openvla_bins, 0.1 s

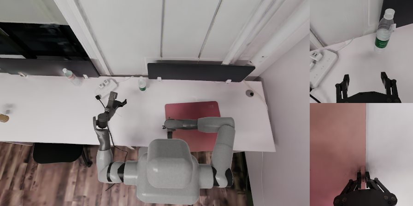R 100 194 1296, -1 21 98, -100 6 -3, 10. L -249 -29 1191, 25 -54 80, 95 28 -11, 72. Camera 1300, 0 -35 -94

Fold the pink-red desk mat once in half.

129 126 122 128 126 129 0 128 128 128 128 128 128 255
